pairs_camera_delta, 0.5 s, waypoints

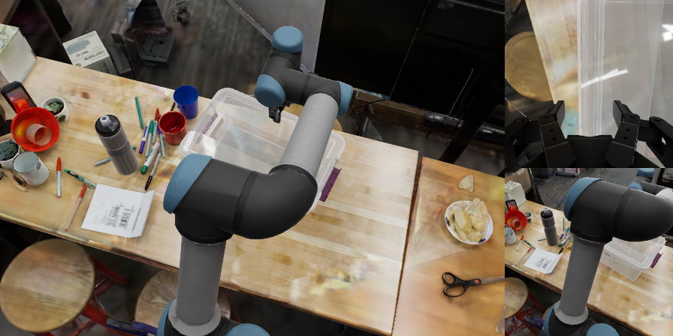R 87 -169 1342, 1 48 88, -47 78 -42, 58. Camera 1270, 0 -48 -88

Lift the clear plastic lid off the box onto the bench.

position x=+0 y=+1 z=+1 rotation rx=+0.1 ry=-0.1 rz=+0.2 grip=-40
